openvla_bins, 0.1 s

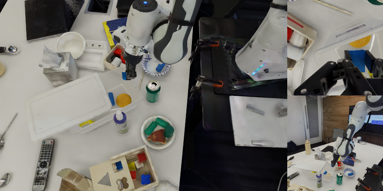R -64 -88 869, -20 50 84, 13 87 -48, 29. Camera 894, 0 -45 -89

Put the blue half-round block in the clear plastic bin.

122 137 131 124 115 121 0
